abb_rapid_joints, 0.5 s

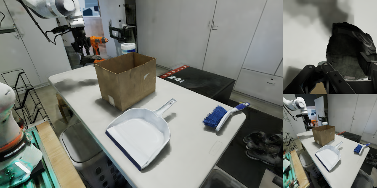R joints 35 -3 -3 -120 -3 120 95, 471 282 204, 5 1 -100, 89 46 5, 51. Camera 136 -591 460, 57 62 -54, 73 -69 -3
MoveAbsJ [34.9,-3.4,-3.4,-119.9,-2.5,119.8,94.7], vmax, fine, tool0;
g_MoveTo 50.8;

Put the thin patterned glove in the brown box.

MoveAbsJ [30.5,-7.1,-11.7,-110.1,-1.8,105.4,41.1], vmax, fine, tool0;
g_MoveTo 10.5;
